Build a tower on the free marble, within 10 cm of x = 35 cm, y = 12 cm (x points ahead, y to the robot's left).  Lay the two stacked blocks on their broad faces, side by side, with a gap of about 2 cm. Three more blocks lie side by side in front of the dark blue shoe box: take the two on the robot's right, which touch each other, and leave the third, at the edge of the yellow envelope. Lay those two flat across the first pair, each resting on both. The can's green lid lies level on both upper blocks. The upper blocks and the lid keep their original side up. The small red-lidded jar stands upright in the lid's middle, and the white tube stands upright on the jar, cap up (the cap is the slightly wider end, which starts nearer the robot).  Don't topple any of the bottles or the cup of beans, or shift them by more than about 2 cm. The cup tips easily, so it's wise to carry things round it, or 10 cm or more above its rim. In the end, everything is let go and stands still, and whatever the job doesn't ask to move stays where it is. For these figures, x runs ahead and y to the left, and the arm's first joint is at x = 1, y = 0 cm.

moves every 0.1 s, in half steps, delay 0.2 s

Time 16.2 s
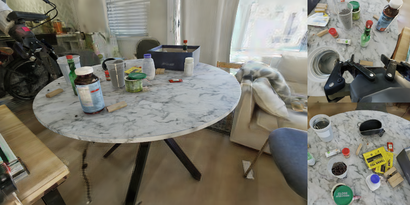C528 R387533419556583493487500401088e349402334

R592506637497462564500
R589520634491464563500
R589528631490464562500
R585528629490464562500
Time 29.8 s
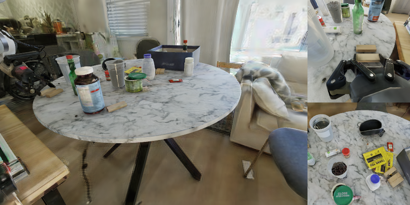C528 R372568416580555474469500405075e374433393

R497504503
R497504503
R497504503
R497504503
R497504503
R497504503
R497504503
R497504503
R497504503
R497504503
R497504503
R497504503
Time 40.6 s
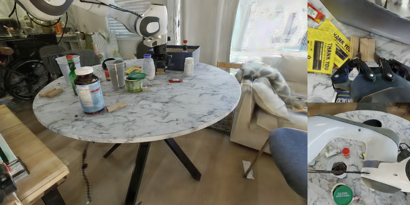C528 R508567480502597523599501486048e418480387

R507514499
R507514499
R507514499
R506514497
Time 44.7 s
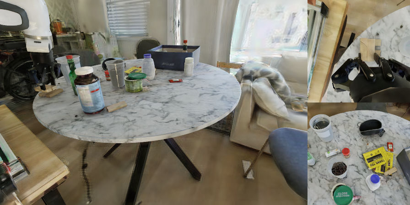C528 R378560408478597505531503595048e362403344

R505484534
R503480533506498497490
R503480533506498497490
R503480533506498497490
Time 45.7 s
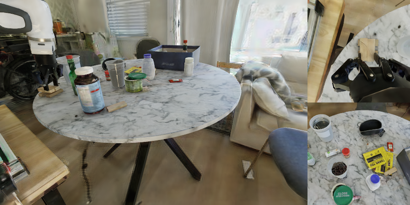C528 R379561412478597507530501595048e364404349

R500522500
R501520499
R501516499
R500514500
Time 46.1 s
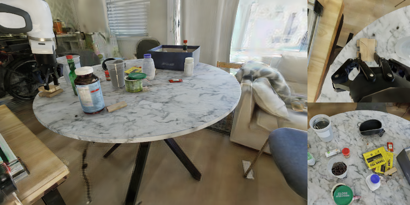C528 R379561413478597507530500595048e364404349

R501512501
R501512501
R501512501
R501512501
R501512501
R500510503
R500506503
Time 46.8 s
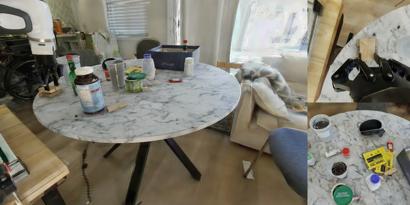C528 R379562413478597507530500595048e364404350

hold
hold
hold
hold
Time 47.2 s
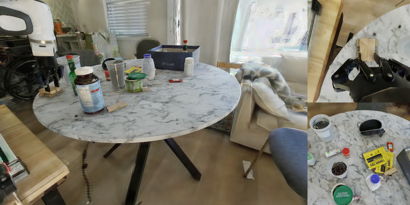C528 R379563413478597506530500595048e365405352

hold
R499502499
R499506499
R499506499500500500532
R500506497499500499532
R500506497499500499531
R500504497499500499522
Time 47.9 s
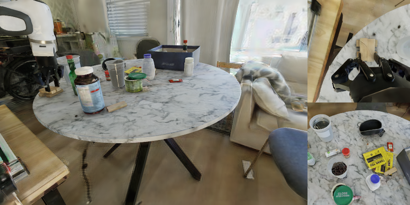C528 R379564413478597507530500595053e365405352

R500500497500500500513
R501496499500500500505
R504452490500502500500
R508408482501504499500
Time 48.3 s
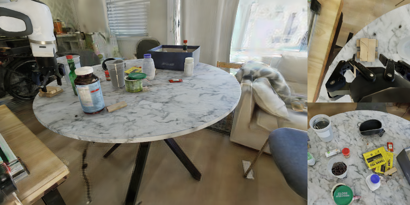C528 R379564413479597507530500595080e365405352

R522362485500504497500
R537330481499504496500
R563318476496504496500
R584320475492504497500
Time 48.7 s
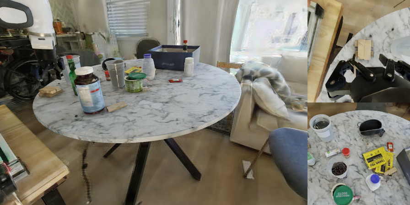C528 R380555415478597507530500596080e362403343

R615342484493502501500
R639364495493498504500
R664402504493498504500
R684432510490498504500
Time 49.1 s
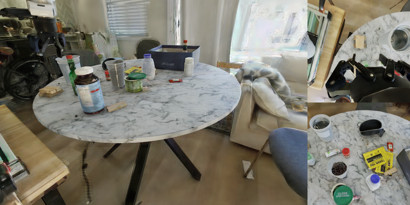C528 R391529416479598507529500596080e354402325

R698460513489496503508
R703480516489492503508
R709494513487484501507
R710500512487478498500
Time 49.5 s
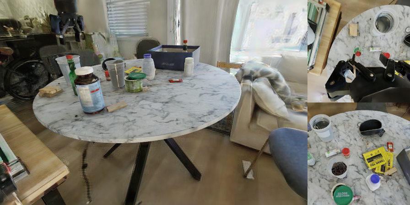C528 R415516419479597508529498596085e359402330

R712504508487472495500
R712506508487468493500
R709516505487466493500
R706526502487464493500
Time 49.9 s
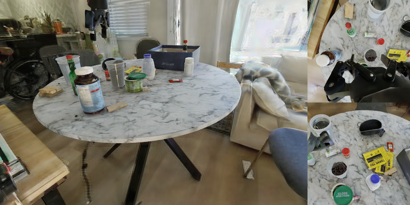C528 R444515423481598505519498598088e374405345

R701554499490464490500
R697580498490464487500
R677610491493466487500
R663630491496466487500
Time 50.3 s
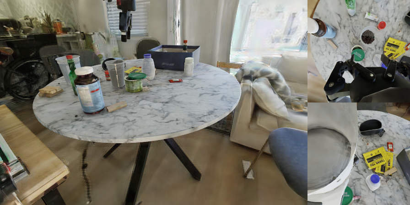C528 R472519427486599502501498600088e390413357

R633640486496470490500
R609640481496474490500
R559622472497482491500
R515602464499488493500
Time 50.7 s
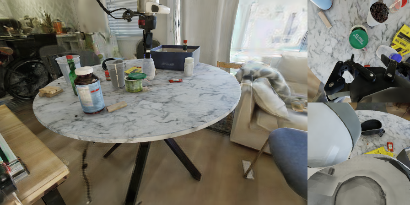C528 R490536427491600501486498599088e403424366

R480566458496498496500
R457536455494504497500
R463512458496504498500
R473498463494504497500
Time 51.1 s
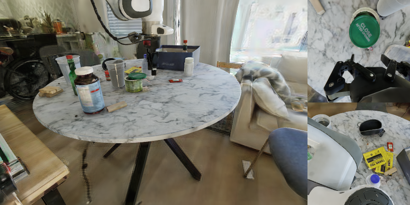C528 R495556426494600500479498598088e409433370

R487490469496504498500
R498488472494502500500
R501488472494502500500
R501488472494502500500
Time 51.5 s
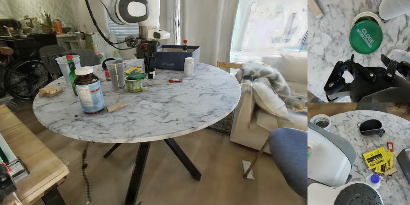C528 R492559425494600500479499598088e409432370

R501488472494502500500
R501488472494502500500
R499488473494502500500
R496490476
R492494483
R490498490
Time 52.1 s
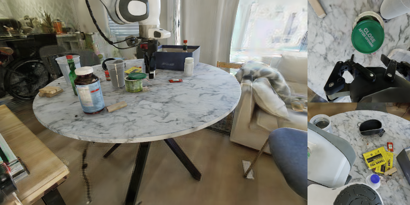C528 R492558423494600499480500598088e409431369

R492500497
R494502500
R496502501
R497502503
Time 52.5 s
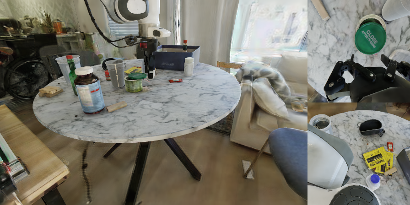C528 R492557421494600498480501598088e408430368

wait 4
R473498498501504499500
R446496493503506497500
R435494490503506497500
R434492489503504497500
R445492489
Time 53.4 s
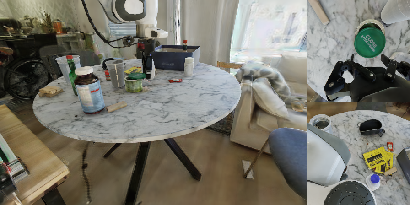C528 R489557421493600497481501598088e407429368

R456492489
R473498492
R486500497501498499500
R496502501
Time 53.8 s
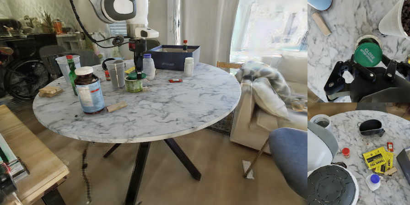C528 R479557419493600498483501598088e402424366

R501502504
R506502506
R507502504
R508500506
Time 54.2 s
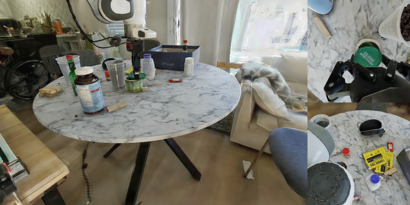C528 R477557418492600497482501598088e401423366

R510500504
R508500503
R507502504
R504502502501500499481
R504500502501500499481
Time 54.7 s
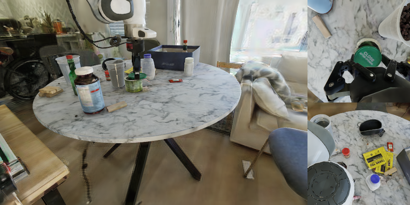C528 R477557419493600498482501598088e401423366

R503502500500500500483
R501504499500500500484
R500504500500500500484
R500504500
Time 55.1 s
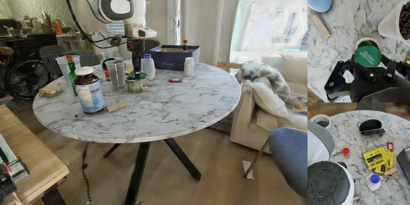C528 R478556419494600498482501598086e400422365

R501502499
hold
R489462486
R479420473499502499490
R460384452499506499490
R442358436497508500490
R420356422499512499490
R404366414499514499490
R384386419500516497490
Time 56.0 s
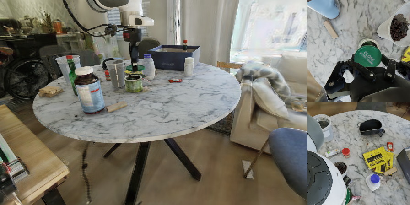C528 R476544415496600499484501599086e394416359

R372400426500516497490
R354412440500516497490
R343418448500518494490
R328428459500518494490
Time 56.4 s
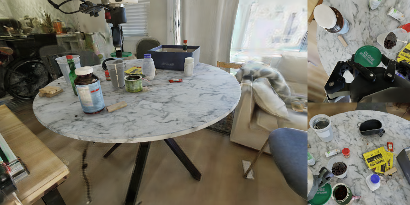C528 R465530406497600499489500599086e381406347

R318436469499520493490
R309448483500520494490
R308458493500520494490
R310474501500518494490
